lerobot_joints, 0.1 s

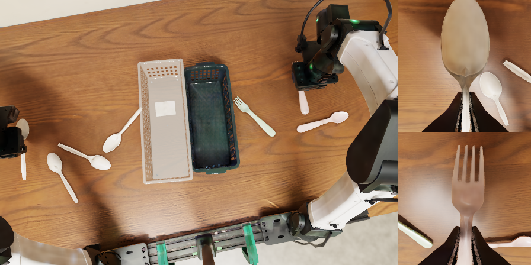R joints -14 113 87 -62 0 -10, 361 -345 78, -1 0 -100, -7 -100 0, 14. L joints 27 116 90 -63 0 30, 335 431 76, -1 0 -100, -4 -100 0, 9. Camera 148 -6 753, 20 -5 -98, -20 -98 1
{"right_j1.pos": -13.5, "right_j2.pos": 112.9, "right_j3.pos": 86.6, "right_j4.pos": -61.9, "right_j5.pos": -0.3, "right_j6.pos": -10.4, "right_grip.pos": 15, "left_j1.pos": 26.8, "left_j2.pos": 116.3, "left_j3.pos": 89.9, "left_j4.pos": -62.9, "left_j5.pos": 0.2, "left_j6.pos": 30.2, "left_grip.pos": 9}

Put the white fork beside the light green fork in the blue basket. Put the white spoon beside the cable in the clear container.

{"right_j1.pos": -7.6, "right_j2.pos": 108.5, "right_j3.pos": 83.2, "right_j4.pos": -62.9, "right_j5.pos": -0.3, "right_j6.pos": -3.1, "right_grip.pos": 0, "left_j1.pos": 23.8, "left_j2.pos": 112.8, "left_j3.pos": 85.8, "left_j4.pos": -62.7, "left_j5.pos": 0.3, "left_j6.pos": 26.6, "left_grip.pos": 0}
